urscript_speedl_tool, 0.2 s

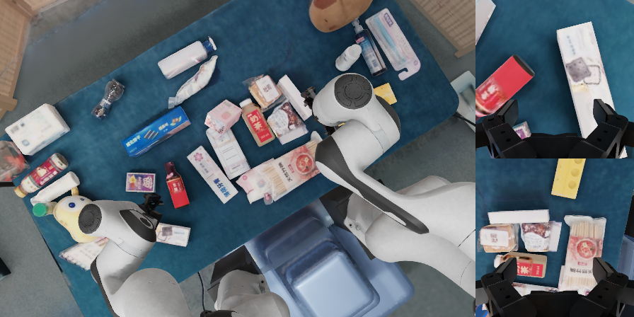R 215 1090 159, 0 100 0, 58 0 -81, 85. L -251 1266 -120, 26 96 -8, -40 3 -92, 85. Camera 1367, 0 100 5, 100 0 0

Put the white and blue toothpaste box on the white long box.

speedl(in_tool([0.000, 0.000, 0.000, 0.00, 0.00, 0.00]), a=5) # right
rq_move(1) # right
speedl(in_tool([0.051, -0.129, 0.015, -0.05, -0.15, 0.32]), a=5) # left
rq_move(0) # left
